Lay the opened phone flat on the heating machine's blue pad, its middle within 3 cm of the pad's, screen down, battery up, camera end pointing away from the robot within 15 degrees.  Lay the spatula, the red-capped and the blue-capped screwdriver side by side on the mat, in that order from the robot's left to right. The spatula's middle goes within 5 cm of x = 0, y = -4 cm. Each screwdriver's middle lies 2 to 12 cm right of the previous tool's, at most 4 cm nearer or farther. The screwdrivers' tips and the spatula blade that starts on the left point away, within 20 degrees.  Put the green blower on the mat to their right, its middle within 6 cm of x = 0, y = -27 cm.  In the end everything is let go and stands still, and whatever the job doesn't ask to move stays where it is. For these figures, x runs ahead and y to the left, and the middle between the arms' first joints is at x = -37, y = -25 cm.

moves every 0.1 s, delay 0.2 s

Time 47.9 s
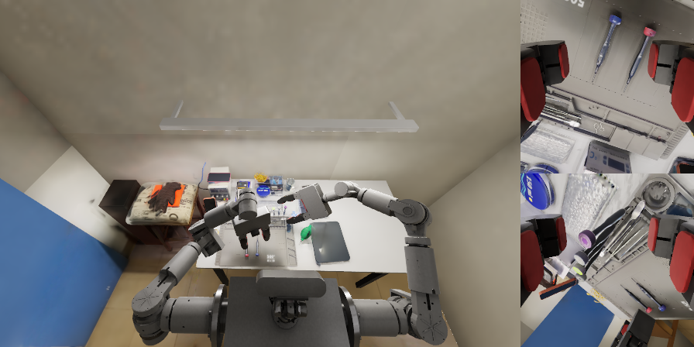C551 R538781401441578519540549422106e630658328 L493782357507600495409505459106e432709342

L516509525492462495500e491498502
L515508529492462494500e489498502
L512508532492462494500e488499502
L510508533492463495500e490498502
L507507533492465495500e491498501
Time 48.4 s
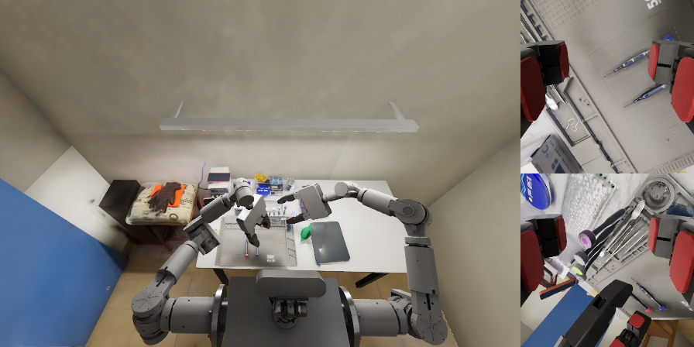C551 R538781401441578519540549422106e630658328 L501787370523597491457501410106e427708343

L504506532492468495500e491499501
L502505529493472496500e493498501
L501504524494477497500e494498501
L500503519496484497500e495499501
L500501511498491498500e497500500
